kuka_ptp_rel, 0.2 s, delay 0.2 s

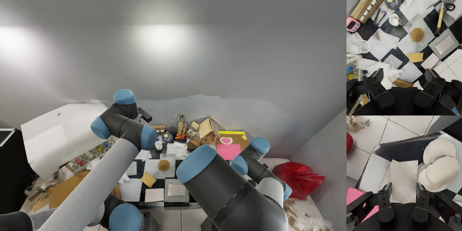R joints -231 -105 148 -133 -90 103, 276 -361 72, 0 0 -100, -44 90 0, 49. L joints -205 -116 117 -90 -91 18, 327 219 301, -3 0 -100, -68 -73 3, 85. Camera -102 21 962, 68 2 -74, 2 -100 -1

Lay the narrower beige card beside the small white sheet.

R: PTP_REL {A1 10.97, A2 -2.65, A3 2.42, A4 0.54, A5 -0.67, A6 -3.49}
R: GRIP(37.8)
